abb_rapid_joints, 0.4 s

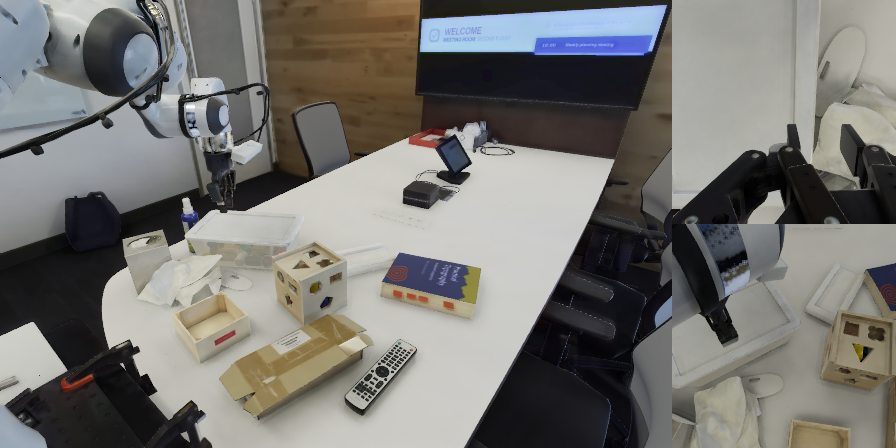R joints 15 52 20 -78 -19 126 -82, 633 367 218, -1 0 -100, -87 -50 1, 36. Camera 81 -492 647, 69 56 -45, 62 -78 -2
MoveAbsJ [14.9,52.2,20.4,-77.6,-19.0,125.8,-82.0], vmax, fine, tool0;
g_MoveTo 35.7;

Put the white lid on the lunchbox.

MoveAbsJ [15.0,52.0,20.4,-77.7,-19.1,125.8,-81.9], vmax, fine, tool0;
g_MoveTo 35.6;
